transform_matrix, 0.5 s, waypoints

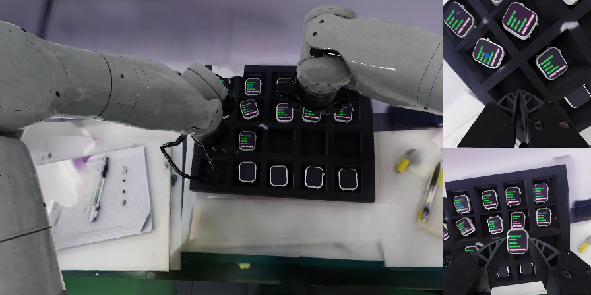R 414 -76 79, 0 0 -100, -16 -99 0, 37. L 368 132 18, -1 0 -100, -65 -76 1, 5. Camera 137 -2 846, 26 14 -96, 3 -99 -14
right matrix: 0.987 -0.160 -0.003 0.414 -0.160 -0.987 -0.004 -0.076 -0.002 0.004 -1.000 0.079; gripper: 0.037
left matrix: 0.761 -0.648 -0.007 0.368 -0.648 -0.761 -0.004 0.132 -0.003 0.008 -1.000 0.018; gripper: 0.005

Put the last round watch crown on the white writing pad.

right matrix: 0.987 -0.161 -0.002 0.414 -0.161 -0.987 -0.004 -0.076 -0.002 0.004 -1.000 0.079; gripper: 0.030
left matrix: 0.764 -0.646 -0.005 0.370 -0.646 -0.764 -0.002 0.133 -0.003 0.005 -1.000 0.024; gripper: 0.002
